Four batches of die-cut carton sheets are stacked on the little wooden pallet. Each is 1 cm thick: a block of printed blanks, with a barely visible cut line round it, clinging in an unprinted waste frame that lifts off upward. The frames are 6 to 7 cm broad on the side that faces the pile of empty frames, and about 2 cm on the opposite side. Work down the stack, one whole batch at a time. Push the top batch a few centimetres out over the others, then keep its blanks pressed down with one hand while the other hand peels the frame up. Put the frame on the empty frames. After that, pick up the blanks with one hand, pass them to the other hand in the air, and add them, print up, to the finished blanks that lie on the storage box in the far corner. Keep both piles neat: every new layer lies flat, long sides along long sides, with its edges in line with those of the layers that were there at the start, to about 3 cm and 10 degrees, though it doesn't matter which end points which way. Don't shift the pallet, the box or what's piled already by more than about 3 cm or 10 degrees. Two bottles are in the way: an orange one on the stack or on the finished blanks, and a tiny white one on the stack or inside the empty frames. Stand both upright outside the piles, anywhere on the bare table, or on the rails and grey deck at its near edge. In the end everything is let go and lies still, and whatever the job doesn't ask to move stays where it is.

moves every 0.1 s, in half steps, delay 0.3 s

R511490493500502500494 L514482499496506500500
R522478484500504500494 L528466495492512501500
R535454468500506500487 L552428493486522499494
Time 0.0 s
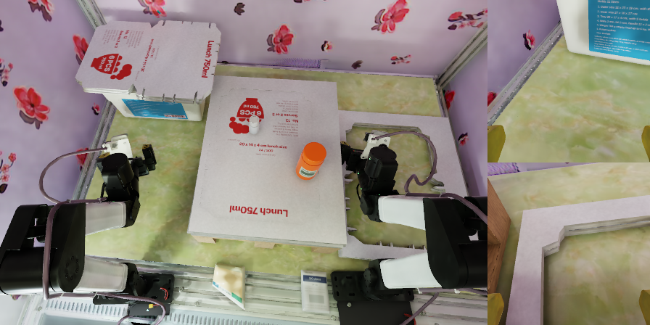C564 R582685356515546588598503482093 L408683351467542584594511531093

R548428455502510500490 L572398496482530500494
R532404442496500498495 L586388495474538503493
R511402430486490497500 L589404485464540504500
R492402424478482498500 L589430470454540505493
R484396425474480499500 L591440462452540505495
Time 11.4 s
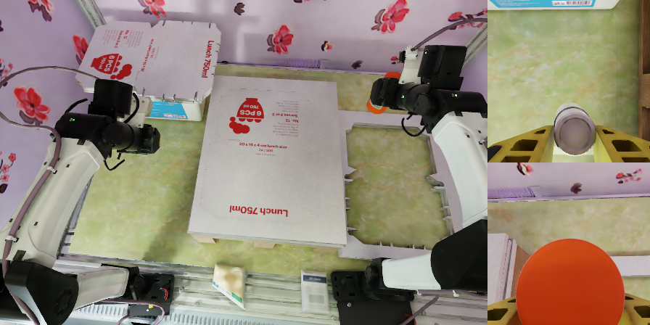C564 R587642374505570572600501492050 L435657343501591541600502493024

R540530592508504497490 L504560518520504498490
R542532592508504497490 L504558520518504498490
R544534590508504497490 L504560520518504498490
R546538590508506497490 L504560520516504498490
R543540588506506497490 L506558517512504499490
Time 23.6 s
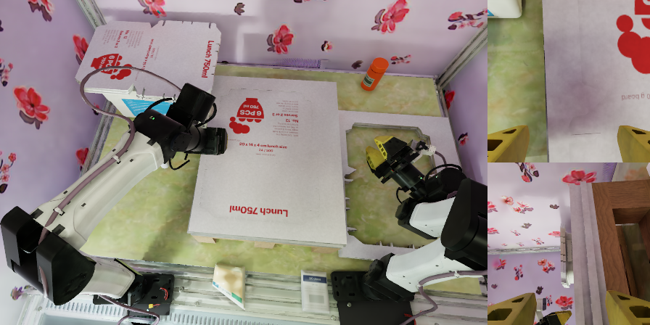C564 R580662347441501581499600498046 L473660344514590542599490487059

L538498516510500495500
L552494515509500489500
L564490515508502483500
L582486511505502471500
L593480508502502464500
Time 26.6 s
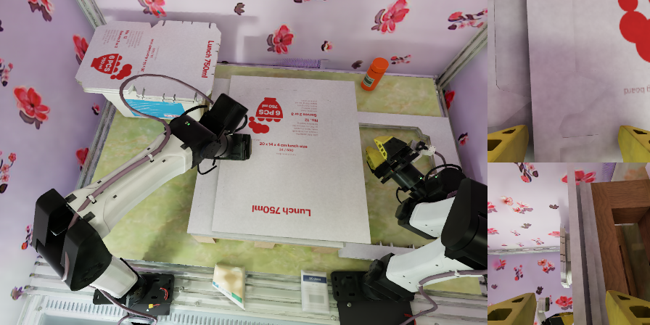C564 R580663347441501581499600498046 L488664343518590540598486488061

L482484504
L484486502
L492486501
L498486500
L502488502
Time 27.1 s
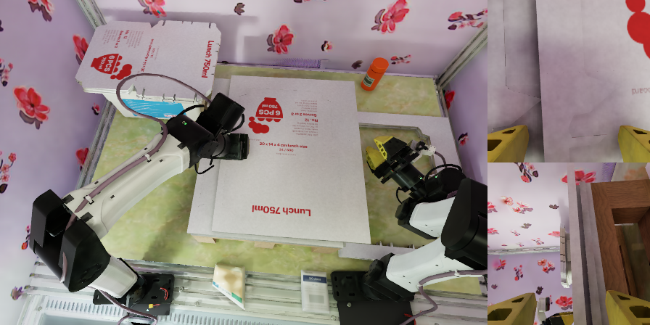C564 R580663347441501581499600498046 L487664343517590541598487487061

L502490504
L502494504
L504494504
L504494502
L504494502
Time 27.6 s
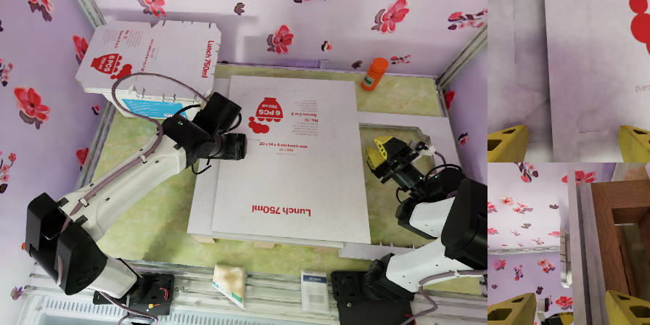C564 R580663347441501581499600498046 L485663343517589541598487487060

L504494502
L504494502
L504494502
L504496502
L504494502
L502496504
R492502499500496500500 L504464504509500493500
R486502497500494500500 L506434503517500486500
R482502498500490500500 L511408505522500482500
R476500497500488500500 L539418504521512488500
R467500495500484500500 L569442503518524496500
R470500497502484498500 L564480497508524503500
R472500497502484498500 L572512494503530510492
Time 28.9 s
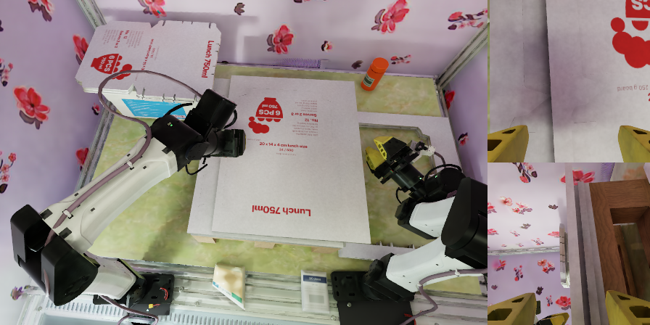C564 R580663347441501580498600497046 L485654343522585548598483486060

R472500497502484498500 L576536498500532516492
R472496499502484498500 L582542497498532518500
R472496499504482500500 L592540492500536518495
R472496499504482500500 L592536492500536518495
R474494499504482500500 L584534495500534518500
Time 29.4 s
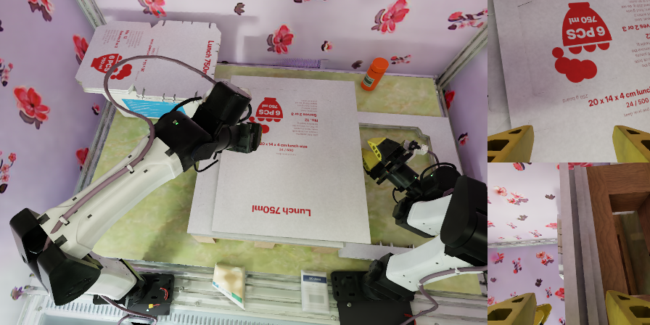C564 R575664346436502576498600496046 L498645342531580552594484469053

R474484499508486497500 L586538495500536518500
R476482499508488497500 L588542491500538520500
R478484498508490497500 L584544491500536520500
R478484500508492497500 L589548487498538520492
R476484501508494497500 L591552484498540520492
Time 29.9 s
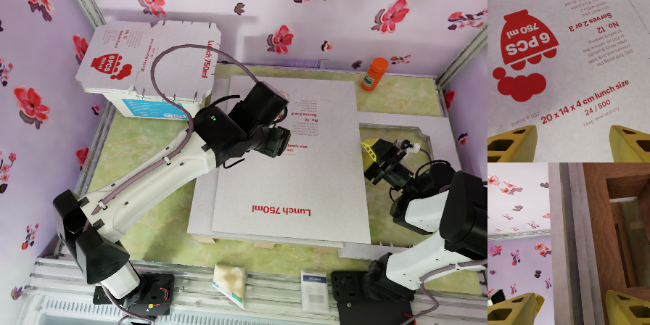C564 R572666346431503572497600494046 L515645341535580548586492450048

R480484500508494497500 L571552486496534519500
R482484500508496497500 L551568487494526517500
R484484502508498497500 L533582486491518513500
R484484502508498497500 L525592489491514511500
R488484501508500497500 L523602490491510507500
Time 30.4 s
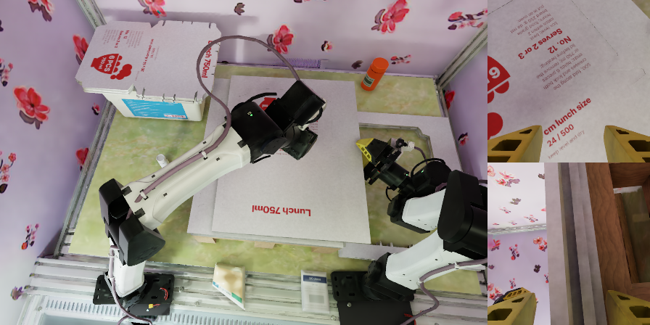C564 R568666346428503569498600494046 L530646340538581545575501434041

R494484503508502497460 L523612492492510505500
R496484502508502497460 L526604495494508501500
R494484501508502497474 L530578499498508496500
R494496501498502502491 L532556501499508494500
R494498501498502502491 L530542501499508494500
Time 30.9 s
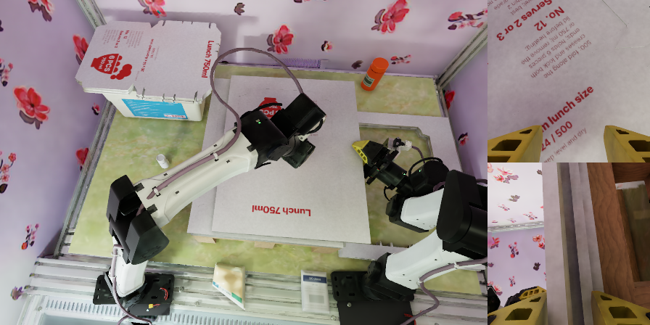C564 R567665346427502568499600496018 L530657339534585541573504432041

R494498501498502502491 L528538497498508496500
R496494500 L524538495498506496500
R496490500 L521540494496506498500
R498482500 L521540494496506498500
R500472500500500502492 L521538492496506498500
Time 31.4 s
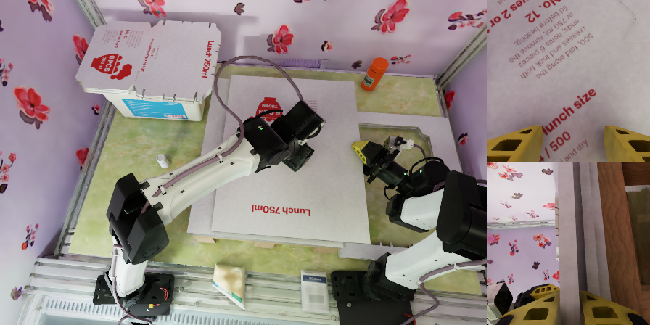C564 R567664346427501569500600498009 L531661340535584542573504432041

R500460500502500502492 L519536494496506498500
R502450500 L514534497496504500500
R502438502506498501492 L508528497
R502430502508498503492 L502530496494502505500
R504434504508498503492 L497532494495502507500
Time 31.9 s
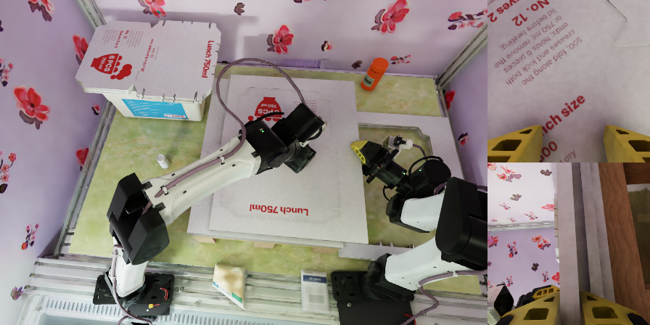C564 R566663346428503569501600496009 L533662339537583542572502430041

R505430506511496505492 L495534494493502509500
R505430506511496505492 L493524495495500507500
R505432508509496505491 L493524495495500507500
R507428507509496505491 L493522495495500507500
R507428507509496507491 L493522495495500507500
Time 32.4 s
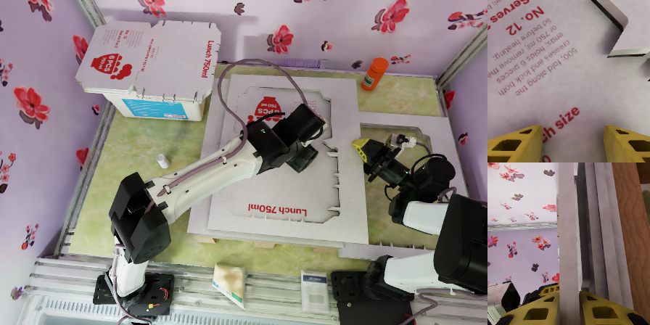C564 R565660345429504570502600497009 L534662340539582541571501430041

R507432507509496507491 L493522495495500507500
R507434507509496507491 L493518495495500507500
R507432507509496507491 L493512495495500507500
R507432507509496507491 L493512495495500507500
R507434507509496507491 L493514495495500507500
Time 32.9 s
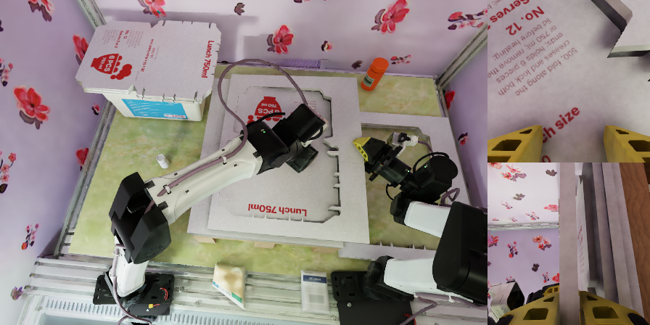C564 R565658345429504570503600498009 L534662340539582541571502430041

R507436507509496507491 L493514495495500507500
R507438507509496507491 L493514495495500507500
R507438507509496507491 L493514495495500507500
R507440507509496507491 L493514495495500507500
R505450508507496507491 L493514493495500507500
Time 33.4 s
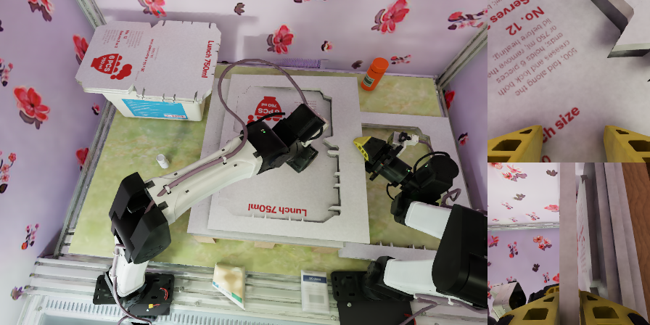C564 R565657345429504570503600498010 L534662340539582541571502430041

R504468504503498508490 L491514493495500507500
R502496496 L491512493495500507500
R499512492 L491512493495500507500
R497518494 L491510493495500507500
R500518496 L491510493495500507500
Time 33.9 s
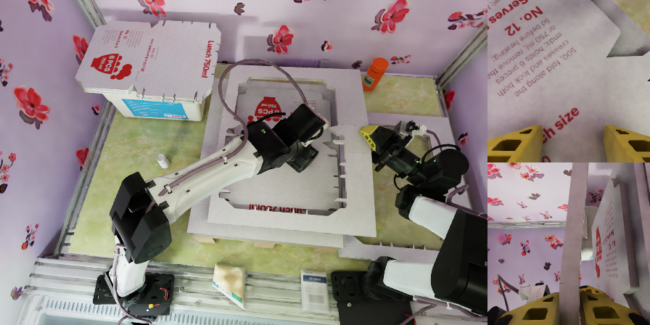C564 R566647347428498569498600501010 L534663340539582542571502430041

R500520496 L491510493495500507500
R502520498 L491510493495500507500
R502516500 L491510493495500507500
R502510502 L491512493495500507500
R502508504 L491510493494500505500
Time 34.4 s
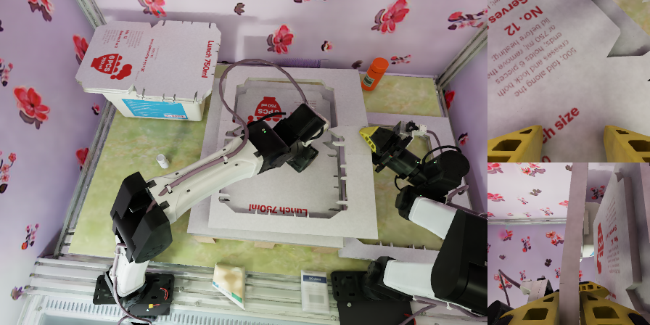C564 R565647346426498568499600502010 L534663340539582541571502430041

R502508504 L491510493496500504500
R502508504 L491510493496500504500
R502506504 L491510493496500504500
R502504502 L491510493496500504500
L493510493
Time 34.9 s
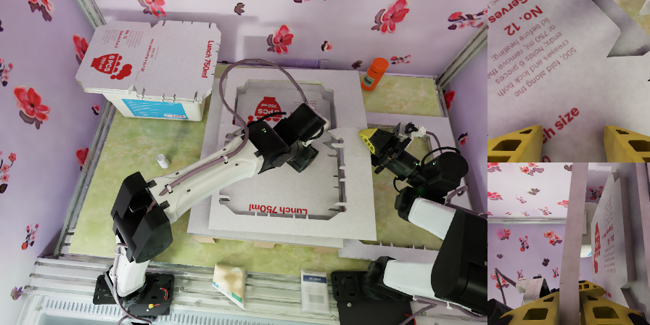C564 R565648346427498568500600503010 L534663340539582541571502430041

L493508495
R506502501 L487480495500500500500
R508502501 L481450496504500498500
R510502501 L479440496
R516500500498502500491 L472412497507500493500
R524498497500504500491 L466384498511500489500
R522498498 L466374500513500489500
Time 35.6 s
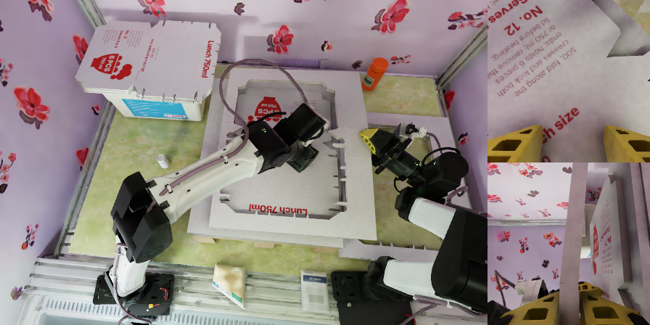C564 R566649346427498569500600502010 L534663340539582541571502430041

R532498495500502500491 L460350504518498482500
R517498494 L473352513522498478500
R507494493 L484352522523496473500
R493492495502492500491 L493360527525496471500
R509490493502494500491 L481344530527494469500
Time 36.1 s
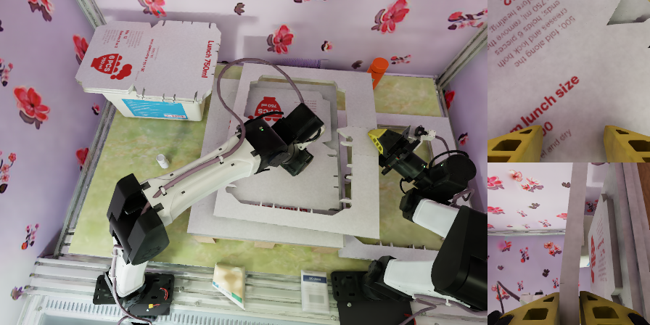C564 R573650346432499574499600501010 L530662336534587536569503428041

R509490493502494500491 L483346530529494469500
R507490493502494500491 L485346532529494469500
R496488496504492498491 L493356529529494469500
R494486497504492498491 L495366527527494471500
R506502495504492498491 L469368527519480474500
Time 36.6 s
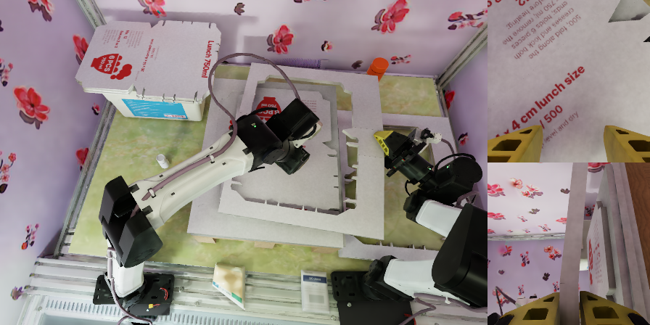C564 R576651346434499575499600500009 L527658335535587536569502428041

R517518494502494498491 L445364528513468474500
R516516496 L449362530515470474500
R506504497 L463362530519474472500
R496510496506494497491 L455368531519470472500
R494530497504494498491 L435376531515460472500
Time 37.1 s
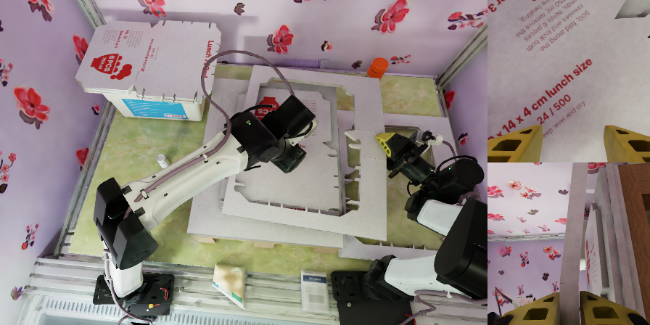C564 R579654346434500575498600498009 L523656335533588535572501430041

R492550497500494498491 L413380533513452474500
R489556493496494500491 L399390531512446477500
R489544489 L396404527508446481500
R489538489 L396414525508444483500
R487524489500494498538 L396418525508444485500
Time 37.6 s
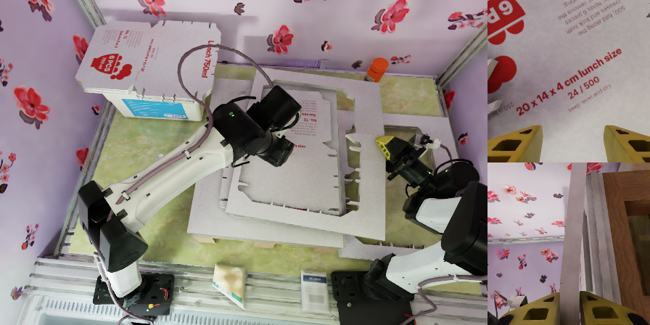C564 R580659347434500575498600498009 L514652336529589535581497442041

R487518489500494496538 L394422521509444487500
R512516495500504498526 L394420521511444487500
R534518500498514498500 L393420519511444487500
R555518504498524498500 L420420519517458486500
R565518509496528500500 L448422518521470488500
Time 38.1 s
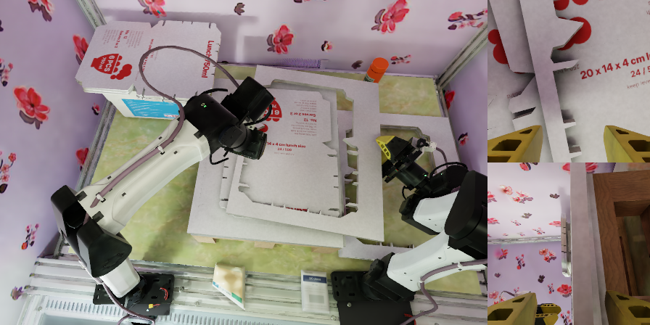C564 R580663347434500575498600498045 L498651338518593533594494467041

R560508516495532492505 L469424515525480487500
R554500520496534482505 L478424518525484487500
R545484523495532468509 L478422518527486487500
R541472524494530458507 L480420520527486487500
R535480524485526453510 L482424518525488487500
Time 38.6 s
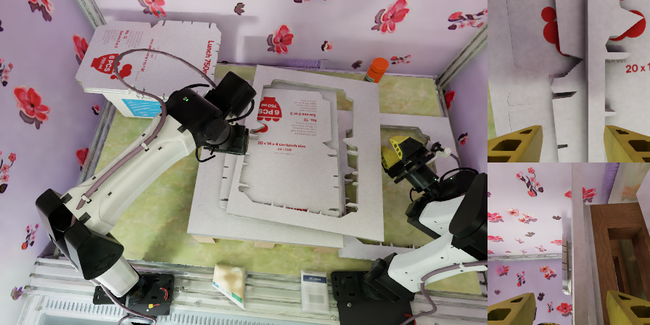C564 R591663347446500584499600499048 L489651338512594531598494482041

R528500521475524454507 L488438517521492488500
R516520516467520453509 L498456516517496490500
R501530512463516454506 L505474514511498493500
R491534507461510452507 L511486513508500495500
R486532503461506450505 L511492509
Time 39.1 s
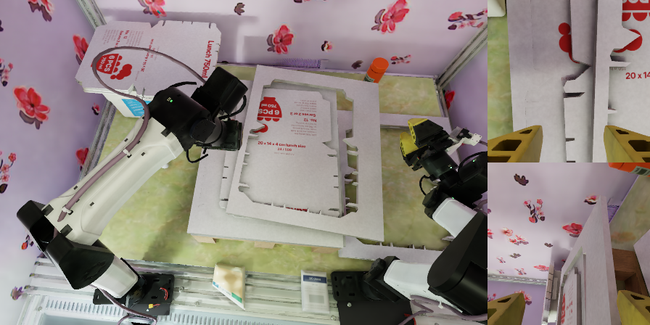C564 R599650352463509593526597500063 L485644339512591539599492487041

R482532500460502446506 L509494505
R476530499462498444500 L506496503
R471530493462494444506 L506498501
R469530491464492443500
R469528489466492443505
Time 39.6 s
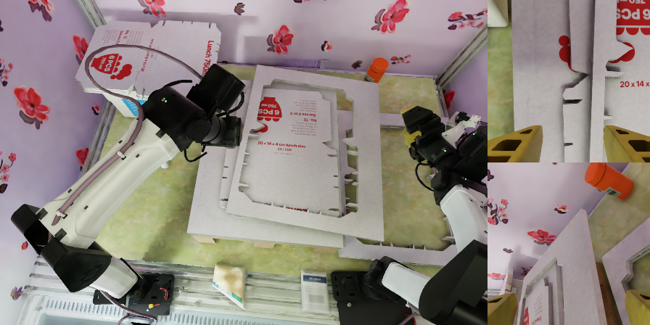C564 R597650357476533591552584483074 L485641340514589542599491488041

R468526487468490441500 L502504498
R468522487468488441505 L502506498
R473520489470486441500 L502506498
R477522490470486441505 L500504498
R479530490468486441500 L500504500
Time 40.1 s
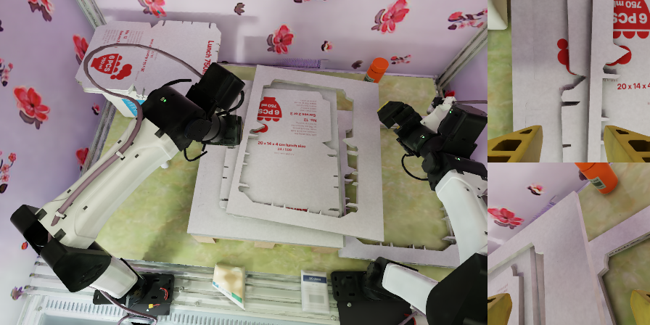C564 R590652359484553583575561475082 L486641341515589543599490487041

R489536487469490455500 L500504500
R492536485472488459500 L500504498
R494530485474488461500 L500504498
R491526487474488461500 L500504498
R487520487479488468500 L500504500
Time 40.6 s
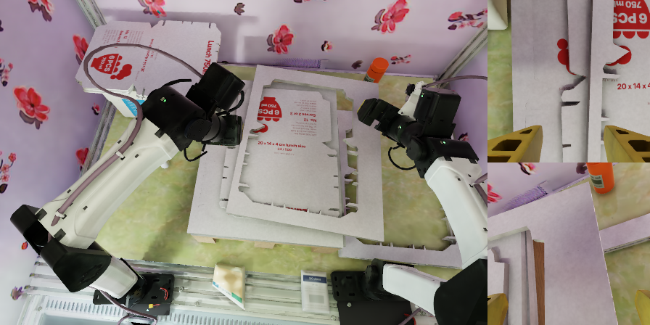C564 R583652361496564577591534477087 L486641341515589543599490487041

R491522487479488470506 L500504498
R493522487479488468506 L500504498
R487522489476486464500 L500504498
R487520489479486468500 L500504500
R495518486481488474500 L500504498
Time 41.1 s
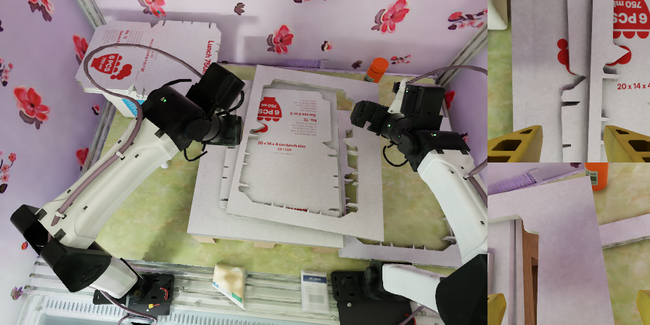C564 R581653361504569572596517479091 L486641341515589543599490487041

R502518484484492482500 L500504498
R504516483484494486500 L500504498
R500516484485494490500 L500504500
R499516486487494489500 L500504500
R497516486487494493500
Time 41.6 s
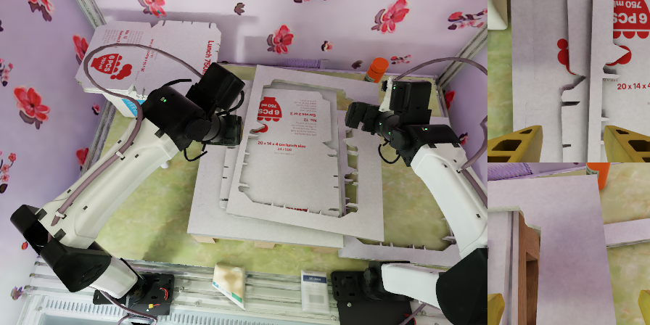C564 R579654362509571570598505482092 L486641341515589543599490487041

R497512488491496495500
R499508492494498497500 L500504498
L500504498
hold
hold
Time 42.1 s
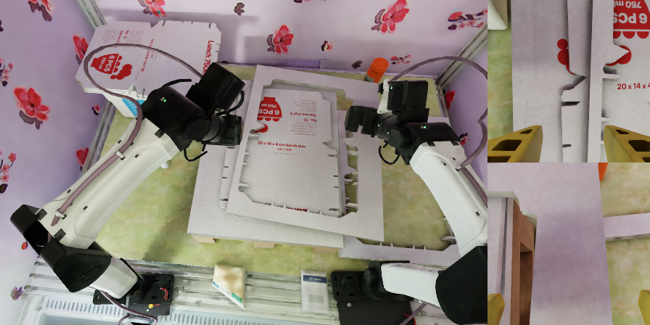C564 R579656360510575566599500485092 L486641341515589543599490487041

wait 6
R499510510
R500522520
R500532520
R500534516
R501534510506502501500
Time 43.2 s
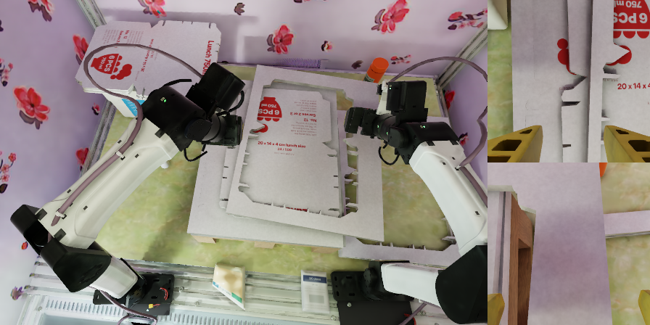C564 R579657360511576564599499485092 L486641341514589543599490487041

R500544504
R500550502
R500552502
R500538502504500502460
R500524502504500502460
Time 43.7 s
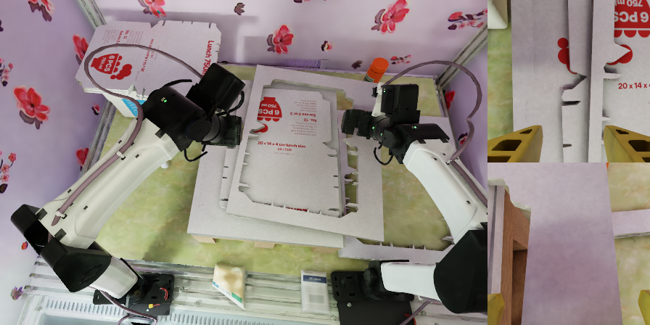C564 R579663362511576564599499485092 L485641341514589543599490488041

R500512502504500502460
R498510502504500502460
R498512502504500502460
R498510502504500502460
R500496500502500502490
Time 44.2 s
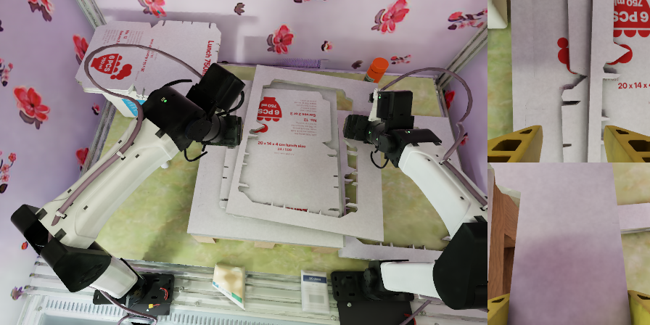C564 R579667362511576564599498485070 L486641341514589543599490487041

R500482500498500502490
R500446498494500503490
R500412498488500503490
R500382498486500503490
R498366500491500507490
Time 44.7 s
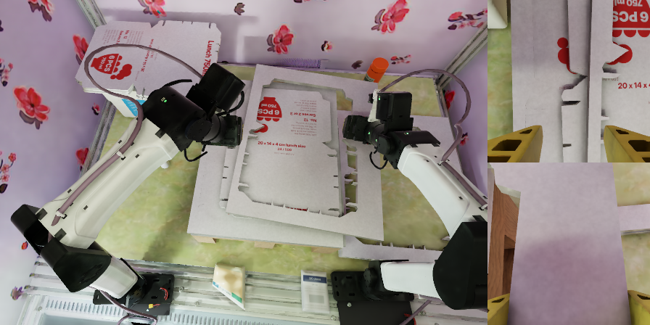C564 R579667362511576565599499485070 L486641340514589543599490487041

R496386496493502509490
R495416486493500509490
R494456481491500509490
R494476481493500509490
R495476488497502508490
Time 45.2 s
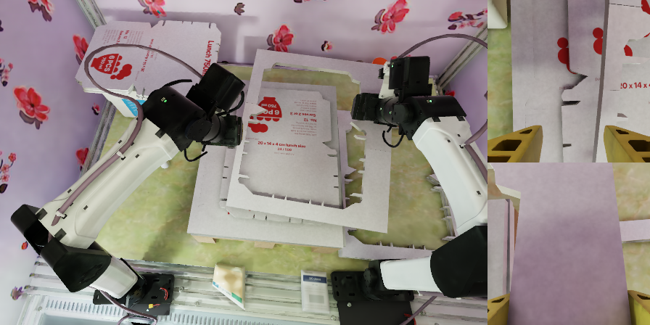C564 R580649365512579560599496485070 L486641340514589543599490487041

R494466497503502510490
R494460503509502509490
R493456507511502509490
R493460507511502509490
R494470505509502509490
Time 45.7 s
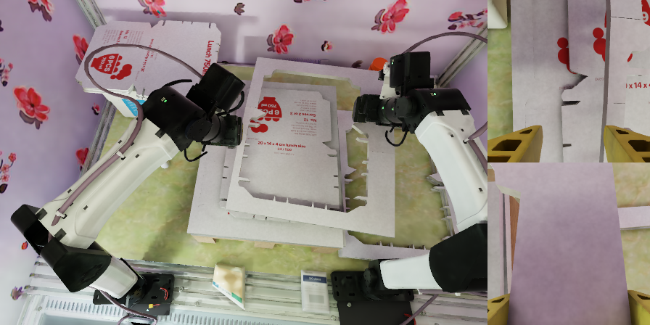C564 R580650361513584553599494486070 L486641340514589543599490487041

R494482499505500508490
R495490494503500506490
R496492496
R498490496
R500490498
